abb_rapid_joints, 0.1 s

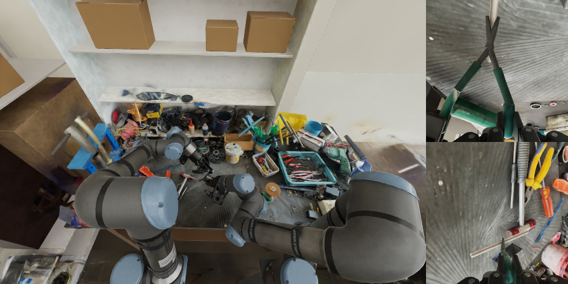R joints -32 -90 -140 -2 85 -100, 396 33 160, 40 49 -77, 27 74 61, 12. L joints -88 -105 -106 -79 52 -69, 477 23 157, -24 -63 -74, 96 -25 -10, 14. Camera -49 12 985, 67 0 -74, 2 -100 2
T_ROB_R: MoveAbsJ [-32.2,-89.7,-139.9,-1.5,85.3,-99.8], vmax, fine, tool0;
T_ROB_R: g_MoveTo 11.5;
T_ROB_L: MoveAbsJ [-88.4,-104.6,-106.3,-78.7,51.9,-68.9], vmax, fine, tool0;
T_ROB_L: g_MoveTo 14.1;

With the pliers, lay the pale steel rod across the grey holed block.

T_ROB_R: MoveAbsJ [-35.2,-92.4,-136.6,-2.0,86.7,-102.1], vmax, fine, tool0;
T_ROB_R: g_MoveTo 0.0;
T_ROB_L: MoveAbsJ [-88.2,-107.0,-102.6,-80.7,52.1,-68.5], vmax, fine, tool0;
T_ROB_L: g_MoveTo 0.0;
